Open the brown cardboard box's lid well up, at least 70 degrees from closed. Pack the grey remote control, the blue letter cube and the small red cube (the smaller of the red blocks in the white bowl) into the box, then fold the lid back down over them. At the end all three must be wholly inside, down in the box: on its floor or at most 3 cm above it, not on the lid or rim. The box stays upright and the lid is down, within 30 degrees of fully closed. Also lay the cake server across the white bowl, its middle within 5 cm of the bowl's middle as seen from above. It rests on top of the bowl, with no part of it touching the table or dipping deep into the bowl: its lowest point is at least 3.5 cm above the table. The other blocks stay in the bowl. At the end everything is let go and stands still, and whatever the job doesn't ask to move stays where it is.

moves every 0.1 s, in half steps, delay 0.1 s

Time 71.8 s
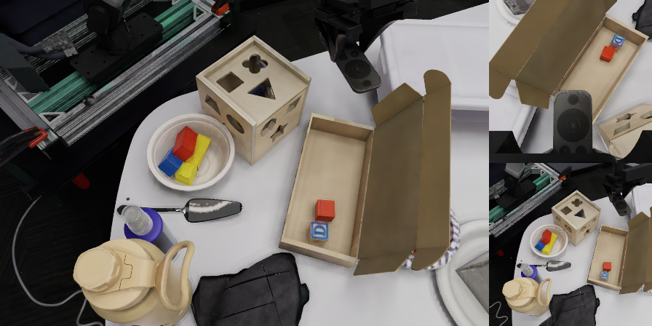C563 R542601344519588456404508474043

R499552384504582490490
R500566404504570490490
R501598440504550494490
R508622460504534496490
R513642479502520496490
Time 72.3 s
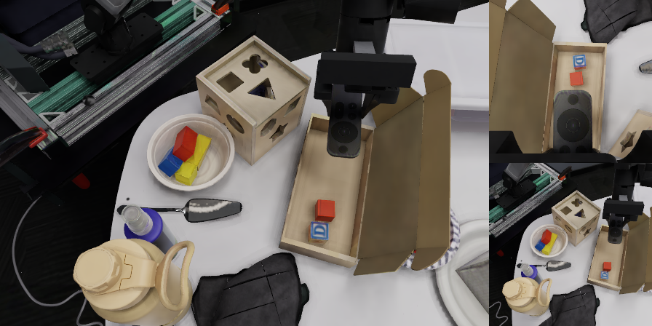C563 R540609323502588453403513519043

R517658485500512496490
R523618487498508494490
R529572485496506492490
R533530483494504490490
R529516485494504490490
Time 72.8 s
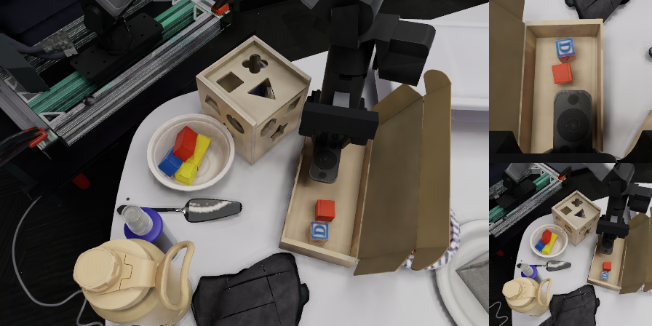C563 R539629323498589455404510525043

R521516489496504494490
R516518491498504494490
R512518493
R508516496
R502512498
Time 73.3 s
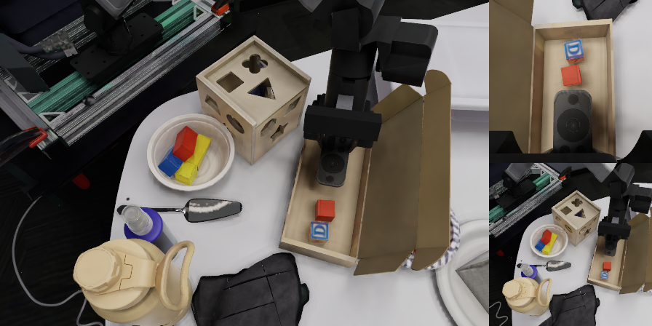C563 R541630322501589454404515526043

R500504500
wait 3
R500508498
R500518494
R502532492
R502544494
